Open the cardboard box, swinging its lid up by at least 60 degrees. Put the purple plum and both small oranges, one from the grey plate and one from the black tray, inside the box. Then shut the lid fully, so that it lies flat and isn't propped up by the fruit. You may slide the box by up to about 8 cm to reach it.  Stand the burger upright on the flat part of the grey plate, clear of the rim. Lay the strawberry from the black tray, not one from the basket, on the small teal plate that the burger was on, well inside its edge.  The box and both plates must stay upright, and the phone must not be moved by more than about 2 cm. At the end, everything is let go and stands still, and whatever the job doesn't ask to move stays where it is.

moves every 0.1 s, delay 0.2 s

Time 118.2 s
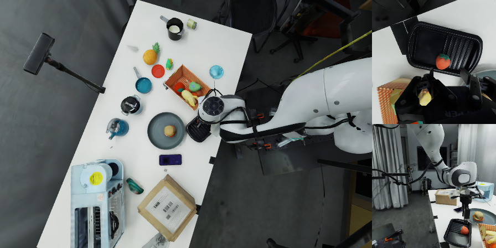C584 R523694280502600500441501419068e616557277

R497511499500503501500
R496512499500503501500
R496513499500503501500
R495510499
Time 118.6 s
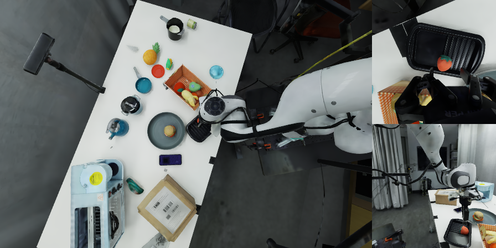C584 R525696280501600500439501421068e616557277

R495507499
R494504499
R494503499
R494502500
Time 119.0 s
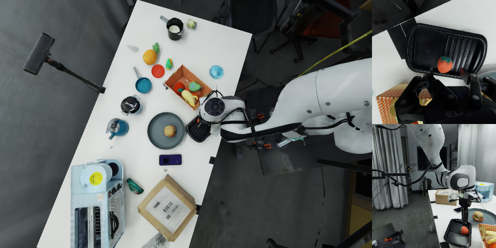C584 R525698280501600500437501422068e615558277

R494502500
R495502499
R495502499
R496502499
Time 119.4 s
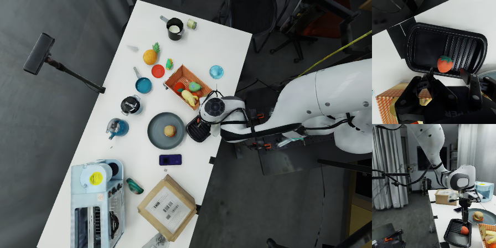C584 R525698280501600501437501422068e615558277

R496501500
R497500500
hold
hold
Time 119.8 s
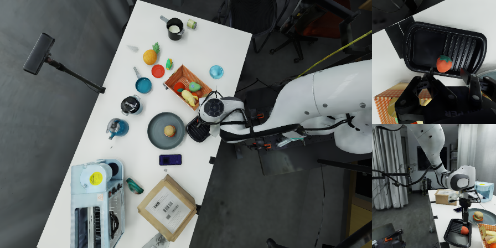C584 R524699280500600500437501422068e614559277

hold
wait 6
R502514500
R502528500
R501539500
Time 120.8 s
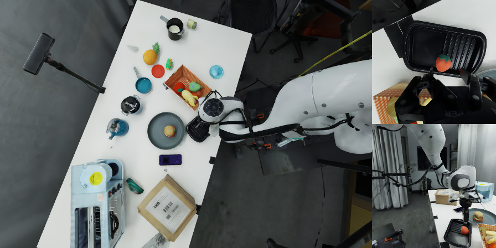C584 R523699280500600500437500423068e613559277

R499544501
R497537502
R495527502
R494514502
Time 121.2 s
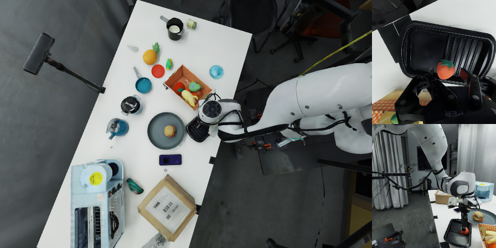C584 R525708279502600499437501423068e609563277

R494506502
R494501503501499502494
R495500503501499502494
R496501503501499502460
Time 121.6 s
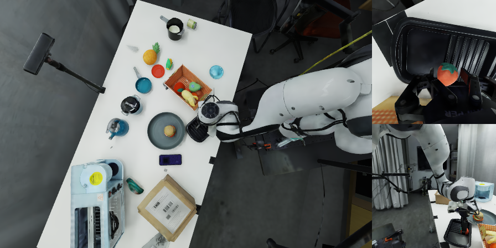C584 R525714279502600499437501423068e606566278

R497502503501499502460
R498502503501499501460
R499503502501499501460
R500493502501499500460
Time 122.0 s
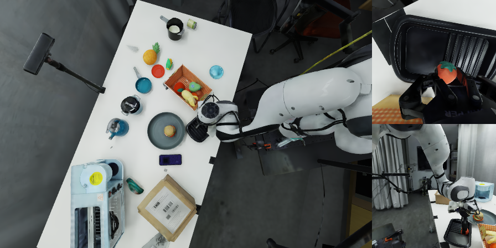C584 R524714279501600499437500423043e606566278

R500483502501500500460
R501463504501500500460
R503445507
R510432518
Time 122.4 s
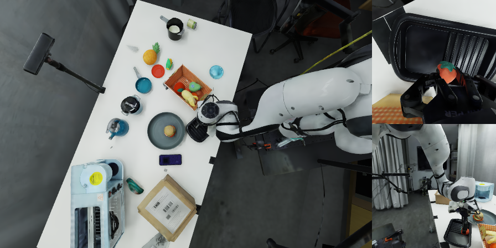C584 R522712279500600500437500422043e608565278

R516425527
R519444523
R520466513
R519485502
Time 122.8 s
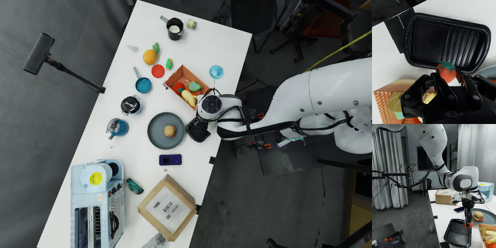C584 R521697285499600502437501422043e613559278

R516496496498499498490
R514498494497499498490
R510496496
R506494498
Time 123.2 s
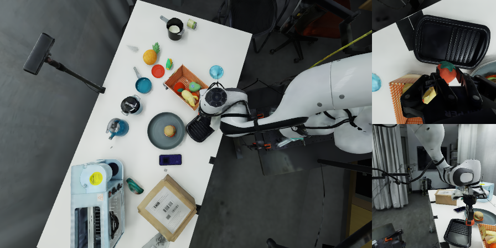C584 R524692288500600501437501422043e618556278

R503494500
R501496501
hold
hold
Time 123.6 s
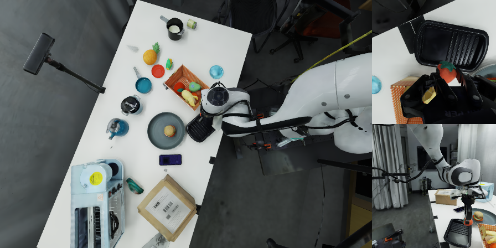C584 R526690287501600500437500422043e620555278

R499502500
R499502500
R498501500
R498501500
R498501500
R498501500
R498501500
R498501500
R499486509500498500490
R499470517500496500490
R500458526500495500490
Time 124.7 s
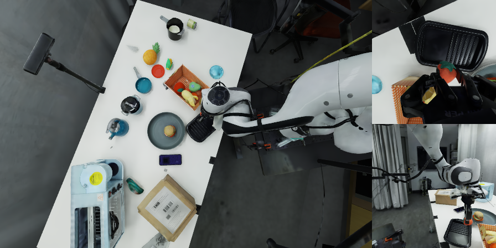C584 R526690287501600500438500422042e621554278

R502451531501494500490
R505454534501494500490
R507460534500494500490
R509469536500494500490
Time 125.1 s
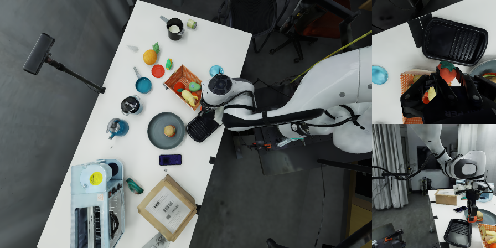C584 R526680294501600500442500419042e625552279

R511476539500494500490
R512483542501494500490
R512487544501494500490
R512491544500495500490
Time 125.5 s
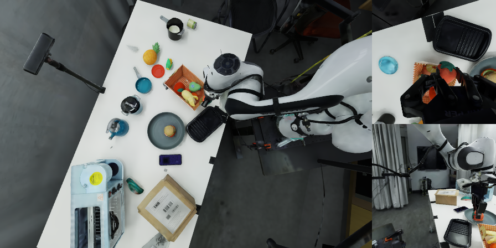C584 R528671305500600499447500415042e630549280

R513494544500495500490
R513495544500495500490
R512496545500495500490
R512497544500495500490
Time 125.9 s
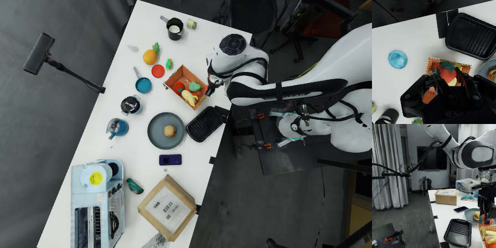C584 R532669319500600499452500413042e632549282

R511498545500494500490
R511502545500494500490
R510505545500494499490
R510511544500494499490
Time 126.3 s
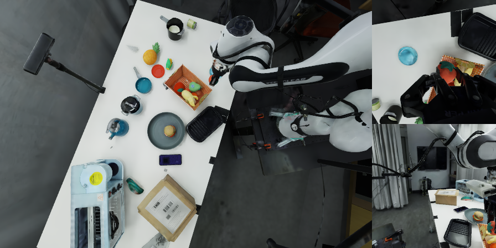C584 R537668332500600499457499410042e633549285

R509515544500494499490
R509521542501495500490
R509524541501495500490
R508528540501495501490
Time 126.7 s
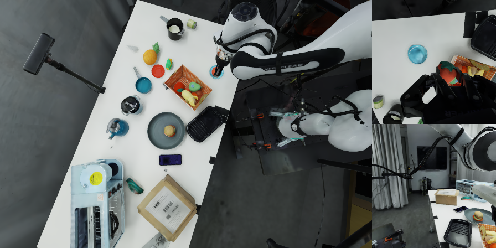C584 R543671345501600499463499407042e632550289

R507531538501494501490
R507534537501494501490
R507536536502494501490
R506538534502495501490
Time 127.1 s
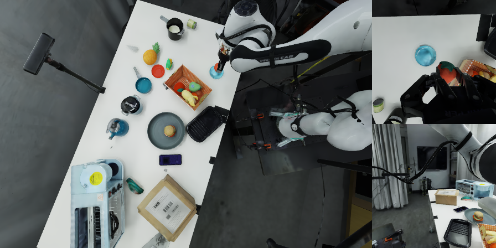C584 R547678354501600498467499406042e629553294

R506539533502495501490
R505541531502495501490
R504542529502495501490
R501543523502497501490
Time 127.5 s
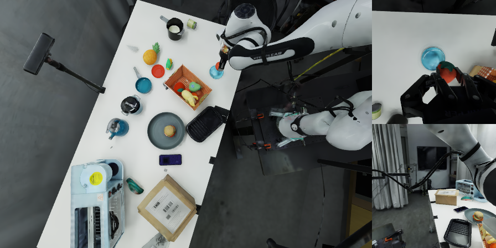C584 R552689362502600498473499404042e626557299

R498541518
R495535514
R494530511
R493524510
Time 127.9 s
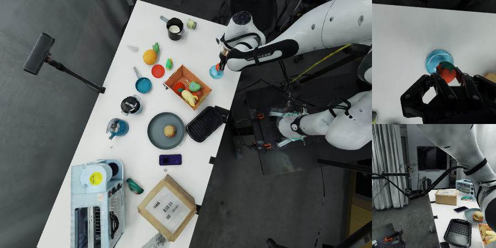C584 R554702366502600498475498403042e622563305

R494520509
R494517509
R494515509
R494511509
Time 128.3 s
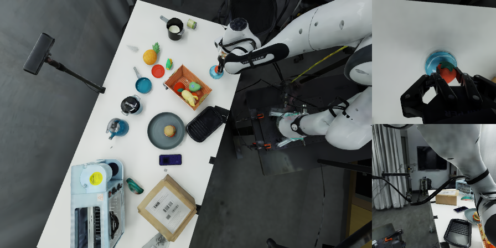C584 R554707367502600498475498403042e619566307

R494511508
R494511508
R495511508
R495509508
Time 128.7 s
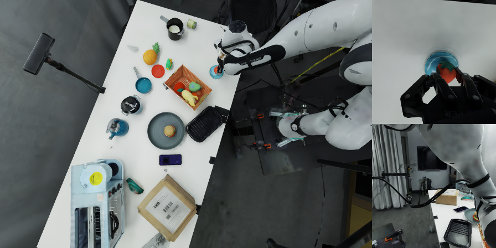C584 R554710367502600498475499403042e618568308

R495507507
R494506507
R494505507
R494505507
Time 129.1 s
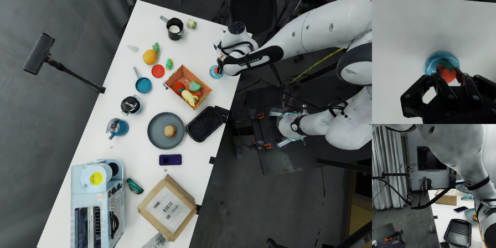C584 R554712367502600498475499403042e617569309

R495505507
R495505507502500502529
R496505506501500501529
R498503505501500501529
R499502503501500500522
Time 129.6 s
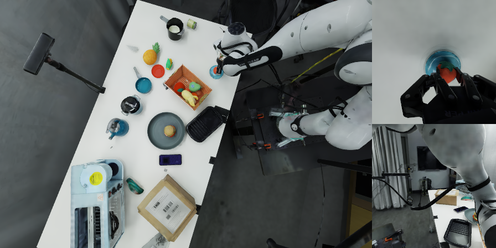C584 R553712368501600499475499403045e617569309

R500500502501500500512
hold
hold
hold
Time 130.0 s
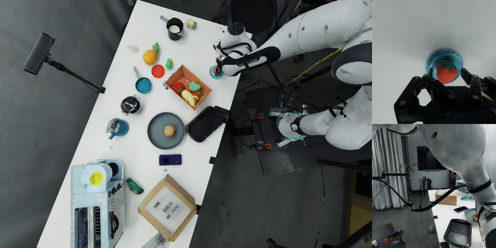C584 R552713369500600500475500403071e616570310

hold
hold
hold
hold
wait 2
